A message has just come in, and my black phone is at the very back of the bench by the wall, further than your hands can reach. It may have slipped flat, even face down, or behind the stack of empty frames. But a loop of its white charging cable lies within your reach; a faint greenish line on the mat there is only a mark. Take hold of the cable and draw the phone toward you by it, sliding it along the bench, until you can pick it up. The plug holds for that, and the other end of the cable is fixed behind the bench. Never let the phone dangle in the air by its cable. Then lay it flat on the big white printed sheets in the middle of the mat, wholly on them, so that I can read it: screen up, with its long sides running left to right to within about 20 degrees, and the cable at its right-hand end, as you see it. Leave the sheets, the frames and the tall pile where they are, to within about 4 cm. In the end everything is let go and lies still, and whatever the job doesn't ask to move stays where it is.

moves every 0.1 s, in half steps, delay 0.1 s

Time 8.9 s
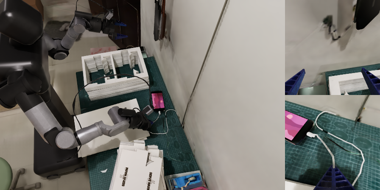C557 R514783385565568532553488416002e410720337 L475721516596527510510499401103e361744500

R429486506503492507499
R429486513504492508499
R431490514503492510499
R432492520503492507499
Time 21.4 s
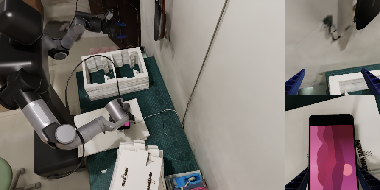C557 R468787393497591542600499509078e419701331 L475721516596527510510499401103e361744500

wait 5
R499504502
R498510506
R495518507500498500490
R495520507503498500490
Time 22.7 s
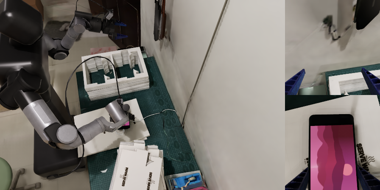C557 R468791396498590543600498509078e418704332 L475721516596527510510499401103e361744500

R497512500
R497510500
R498508499
R498508499
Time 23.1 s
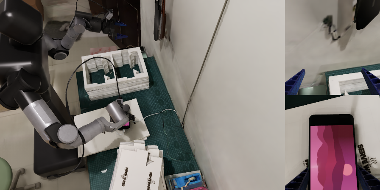C557 R468793396498590543600498509078e418705333 L475721516596527510510499401103e361744500

R498506499500498500526
R497504498500498500526
R497504498499500502523
R498504499499500502505
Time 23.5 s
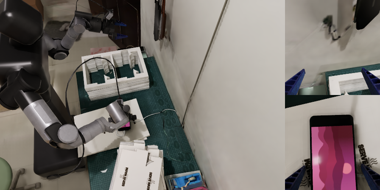C557 R468793396498590543599497510101e419705333 L475721516596527510510499401103e361744500

R497502498
R498502499
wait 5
R505466493e498482489
R512390477e499444467
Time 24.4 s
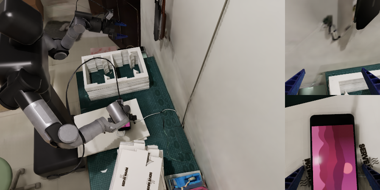C557 R467792395496590542599499510103e418702331 L475721516596527510510499401103e361744500

R516328464e494412454
R510352473e491422461
R500432490e494464484
R496486499
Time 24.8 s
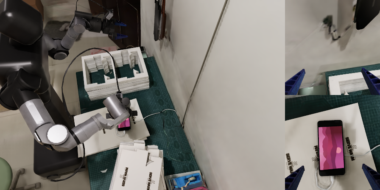C557 R470766389497590543599498510103e418691326 L475721516596527510510499401103e361744500

hold
hold
hold
hold
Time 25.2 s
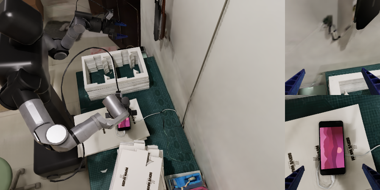C557 R469767390497590543599498510103e417691326 L475721516596527510510499401103e361744500

hold
hold
hold
hold
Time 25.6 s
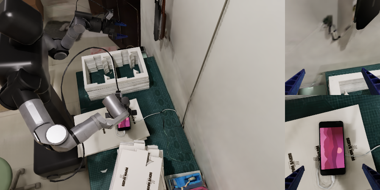C557 R469766390497590543599498510103e417691326 L475721516596527510510499401103e361744500

hold
hold
hold
hold
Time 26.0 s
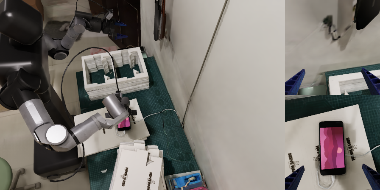C557 R469766390497590543599498510103e417691326 L475721516596527510510499401103e361744500

hold
hold
hold
hold
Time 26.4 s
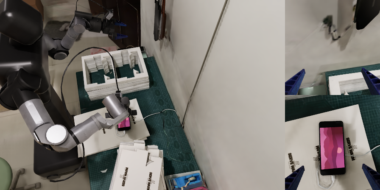C557 R469766390497590543599498510103e417691326 L475721516596527510510499401103e361744500

done
